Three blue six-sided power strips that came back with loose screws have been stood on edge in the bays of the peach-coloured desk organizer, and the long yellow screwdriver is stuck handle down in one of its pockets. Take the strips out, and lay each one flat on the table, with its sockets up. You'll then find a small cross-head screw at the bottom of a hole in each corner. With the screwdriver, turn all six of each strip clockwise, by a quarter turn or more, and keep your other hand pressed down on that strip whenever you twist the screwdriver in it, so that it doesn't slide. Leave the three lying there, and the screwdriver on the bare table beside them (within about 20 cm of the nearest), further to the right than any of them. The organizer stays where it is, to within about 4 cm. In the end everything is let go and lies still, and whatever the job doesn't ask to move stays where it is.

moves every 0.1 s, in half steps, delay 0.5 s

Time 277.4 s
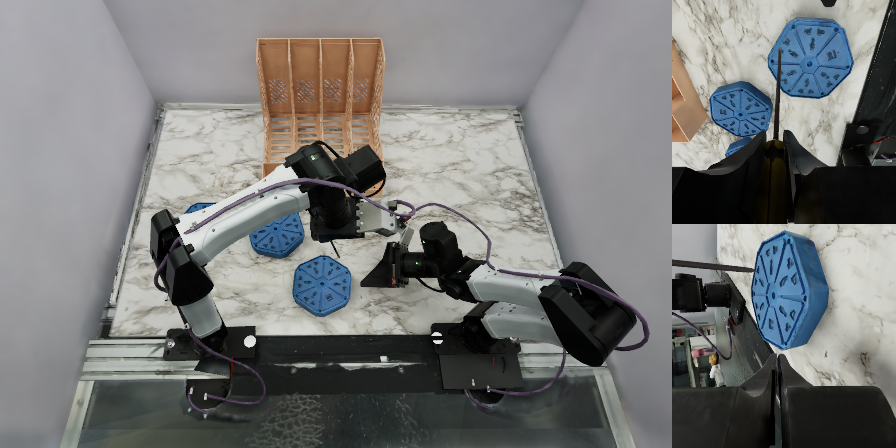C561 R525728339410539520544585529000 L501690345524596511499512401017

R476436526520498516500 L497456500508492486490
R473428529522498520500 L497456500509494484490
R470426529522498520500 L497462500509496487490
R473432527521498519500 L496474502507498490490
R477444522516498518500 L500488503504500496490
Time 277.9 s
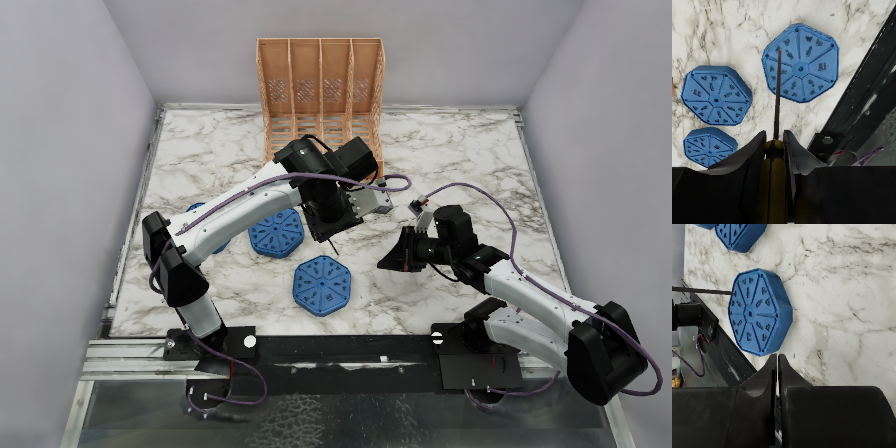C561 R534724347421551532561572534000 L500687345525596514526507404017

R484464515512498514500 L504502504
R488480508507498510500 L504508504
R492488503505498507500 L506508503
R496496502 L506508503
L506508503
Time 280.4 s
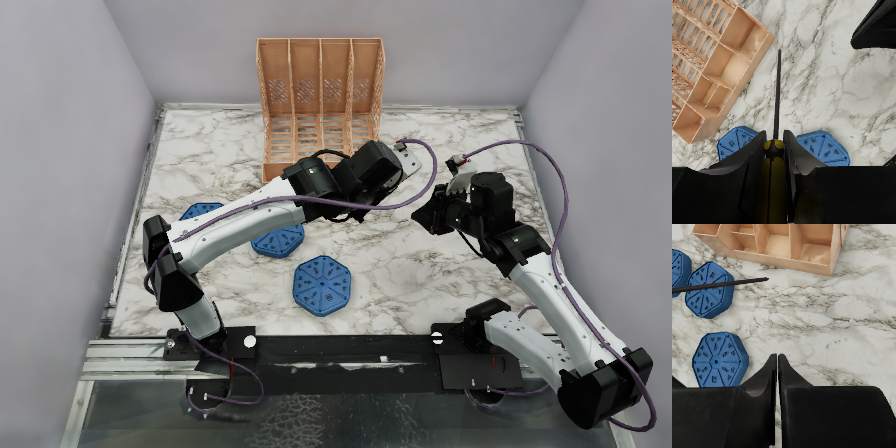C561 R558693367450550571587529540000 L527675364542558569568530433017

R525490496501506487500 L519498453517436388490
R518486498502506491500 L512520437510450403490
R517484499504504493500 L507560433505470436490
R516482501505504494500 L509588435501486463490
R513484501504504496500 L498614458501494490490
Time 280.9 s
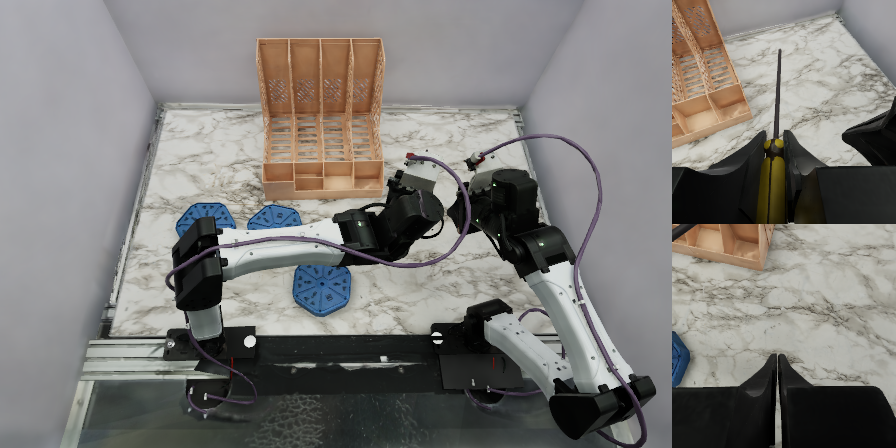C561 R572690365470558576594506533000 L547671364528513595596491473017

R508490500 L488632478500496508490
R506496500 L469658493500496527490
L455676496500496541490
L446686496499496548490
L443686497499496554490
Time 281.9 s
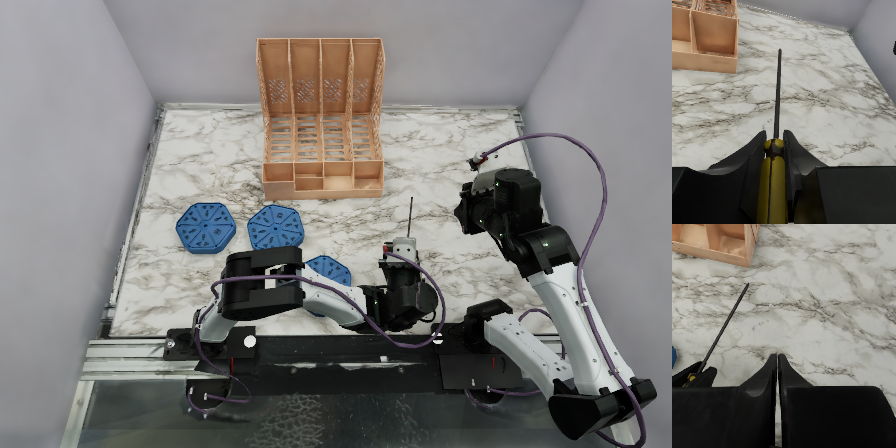C561 R574688365474558577595501531000 L546710350514505599597479487017

L474544498501498514490
L477532498500498511490
L479524497502498510490
L480518498502498507490
L480516498502498507490
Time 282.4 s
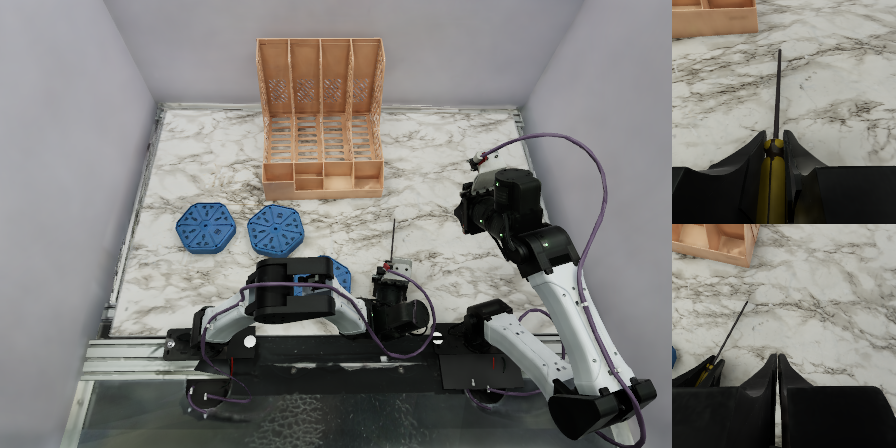C561 R574688365474558577595501531000 L541733350513509599599501487017

L480516498502498507490
L480516498502498507490
L483514498502498507490
L487508499
L493500499
L493500499
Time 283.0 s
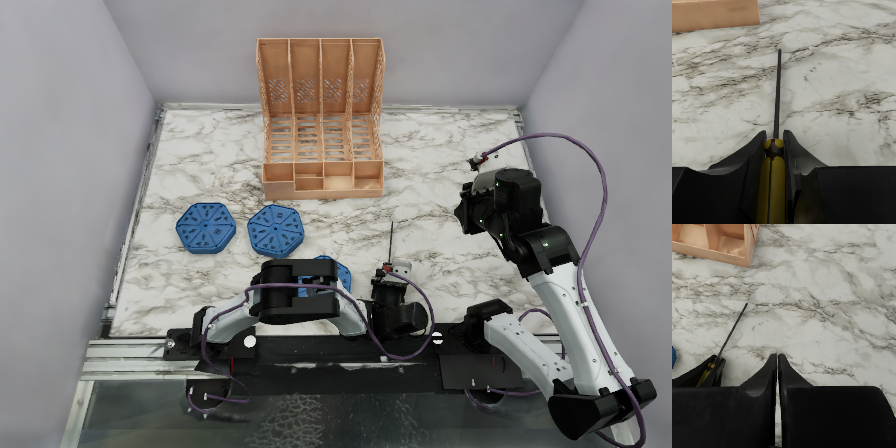C561 R574688365474558577595501531000 L540736350512510599599503487017

L496500499
hold
hold
hold
L500500500500500500514
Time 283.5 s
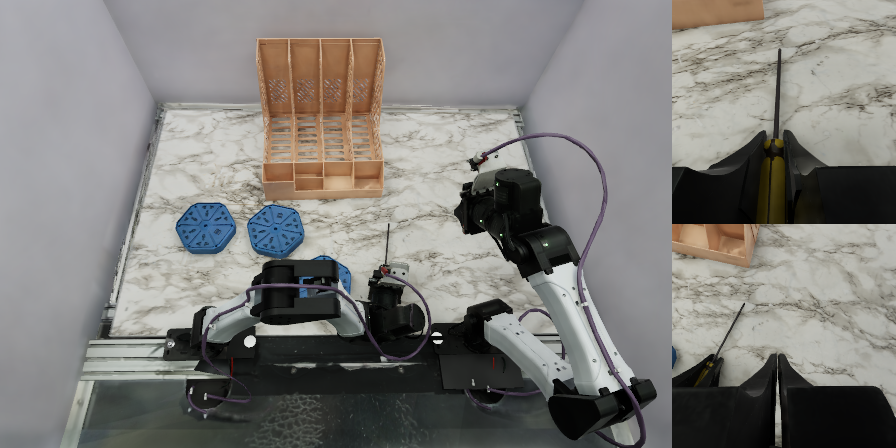C561 R574688365474558577595501531000 L538737350512510599599506488017

L500500500500500500509
L500500500500500500508
hold
hold
hold
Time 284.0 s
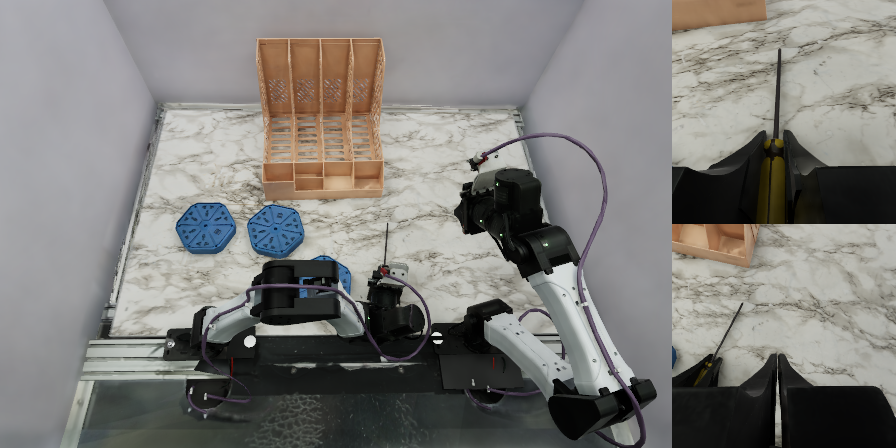C561 R574688365474558577595501531000 L538737350511509599599506488017

hold
hold
hold
L501486499
L501474499
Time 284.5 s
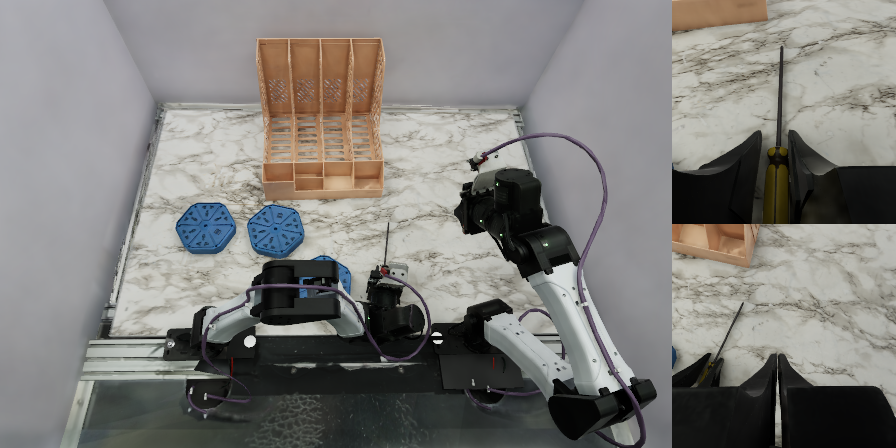C561 R574688365474558577595501531000 L538737350511509599599506489026

L501456499
L503438500
L507414501500500489500
L510398501501500482500
L513388501499500475500
L513384501500500470500
L510400501500500473500
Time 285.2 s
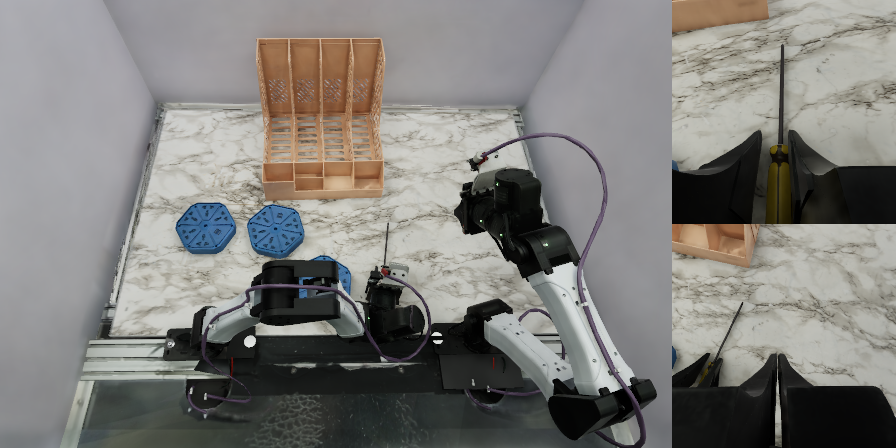C561 R574688365474558577595501531000 L537737349511509599599509488026

L510414501500500476500
L507442501501500484500
L507460501500500489500
L507468501500500492500
L507468501500500492500
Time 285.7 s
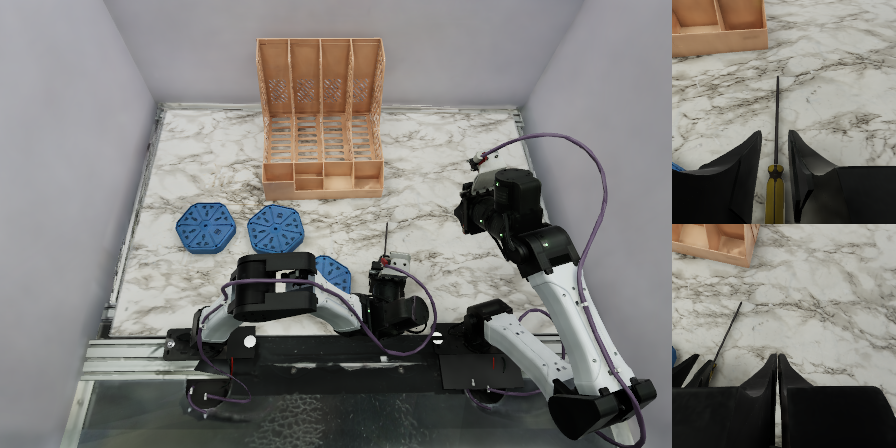C561 R574688365474558577595501531000 L538720350511508599599498489026

L507468501500500492500
L507466501500500489500
L508468500500500489500
L507474501500500492500
L506486500
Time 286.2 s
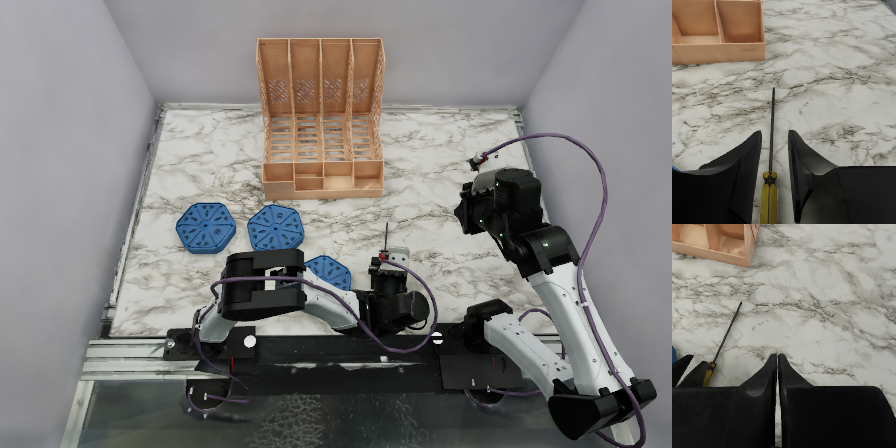C561 R574688365474558577595501531000 L538717350512507599599496489026

hold
L497506500
L497506500
L500506500
L500506500
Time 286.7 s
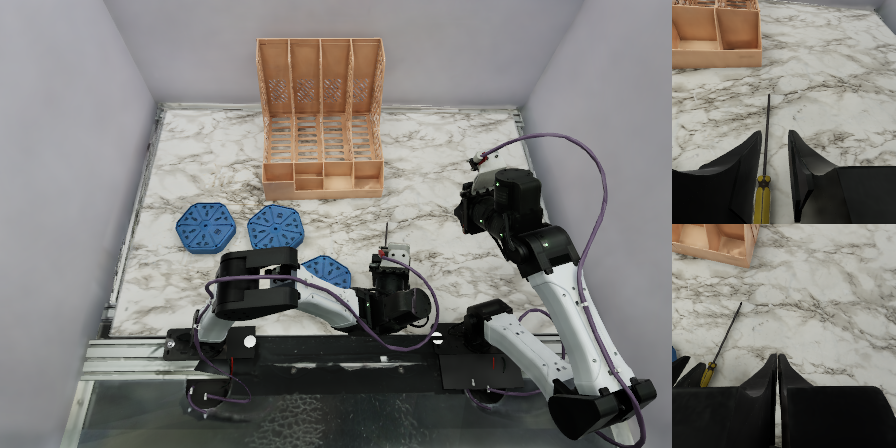C561 R574688365474558577595501531000 L539712350512507599599491489026

L500506500
L500506500
L500506500
L500506500
L500504500
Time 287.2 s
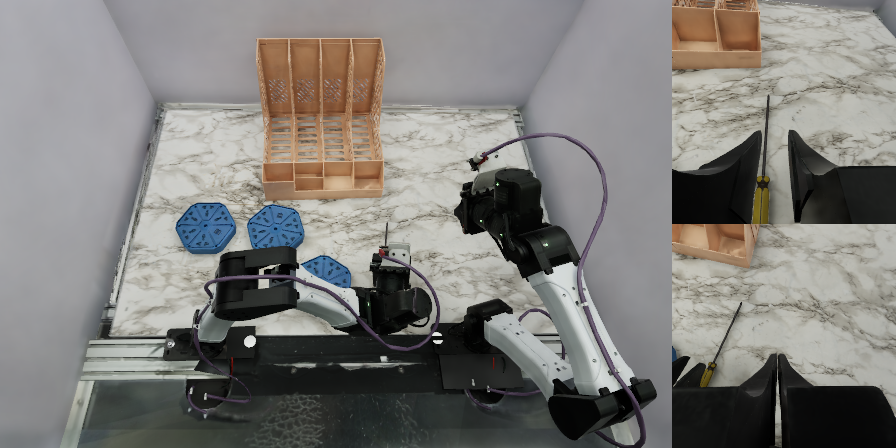C561 R574688365474558577595501531000 L539712350512507599599491489026

L500504500
L500504500
L500504500
L500504500
L500504500
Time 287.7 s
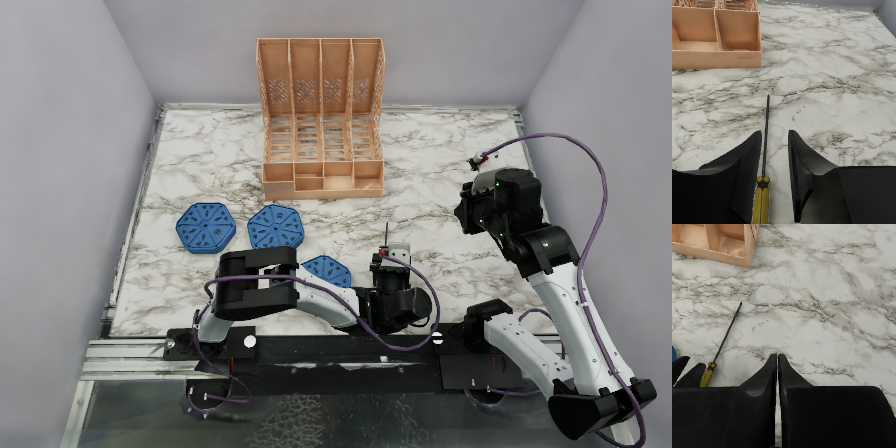C561 R574688365474558577595501531000 L539712350512507599599491489026

L500504500
L500504500
L500504500
L500504500
L500504500
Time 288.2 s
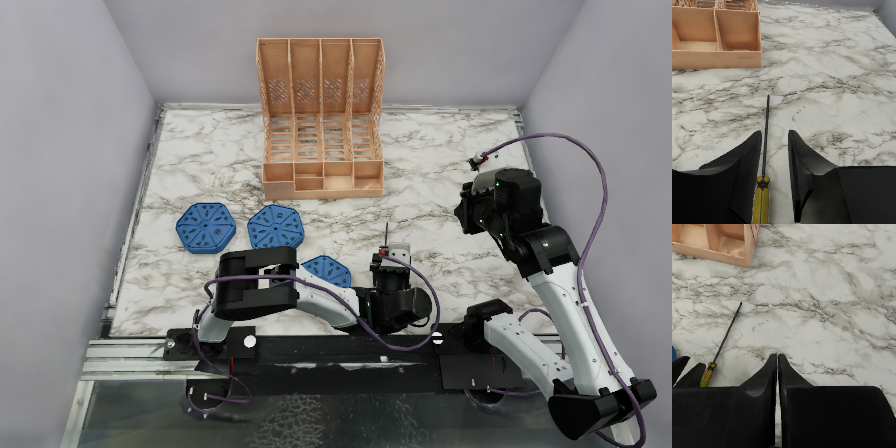C561 R574688365474558577595501531000 L539712350512507599599491489026

done
